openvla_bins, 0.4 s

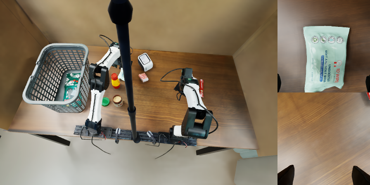R 305 -8 987, 24 15 96, 78 55 -28, 69. L -121 -190 1109, 2 30 95, 97 21 -9, 94. Camera 988, 2 -47 -88

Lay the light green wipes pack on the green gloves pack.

128 128 128 128 128 128 175 128 129 128 128 128 128 234
